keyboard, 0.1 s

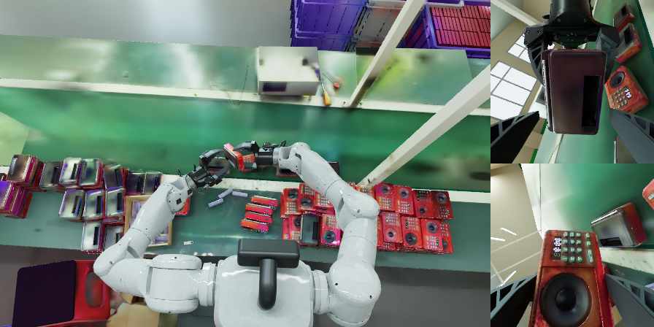R -20 1161 496, -93 33 15, 24 86 -45, 73. L -73 1170 491, 74 18 64, 21 85 -48, 89. Camera 1315, 1 93 38, 100 -1 0

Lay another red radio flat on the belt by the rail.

R> x40 L> d8 f2 w7 j1
